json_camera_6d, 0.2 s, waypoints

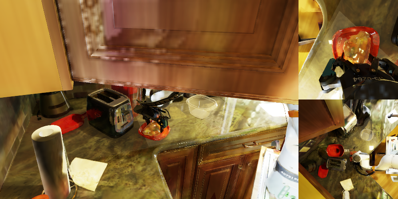R 33 164 1097, 4 87 49, -81 -26 53, 87. Camera 678, 0 -88 -48
{"arm": {"position": [0.033, 0.164, 1.097], "rotation": [-0.590, 0.411, -0.695, -0.806, -0.262, 0.530], "gripper": 0.087}}

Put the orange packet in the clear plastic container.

{"arm": {"position": [0.031, 0.164, 1.094], "rotation": [-0.584, 0.398, -0.707, -0.812, -0.277, 0.514], "gripper": 0.069}}
